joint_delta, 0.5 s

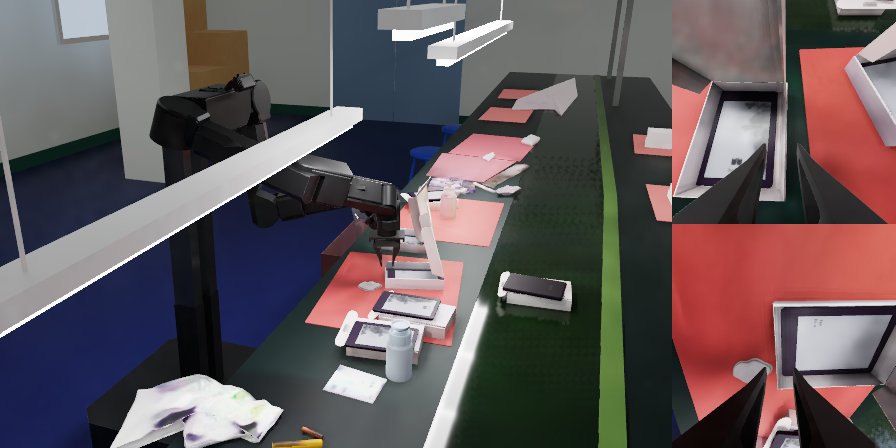R joints -69 -5 90 -30 -39 61 49, 530 31 63, 3 1 -100, 96 27 3, 30. L joints 10 3 15 94 -5 -12 -59, 480 269 68, 69 7 -72, 8 -100 -2, 34. Camera 1007 -1658 821, -33 88 -34, 94 35 0

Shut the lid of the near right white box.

R508549461401415419615494 L499497500483501497516501
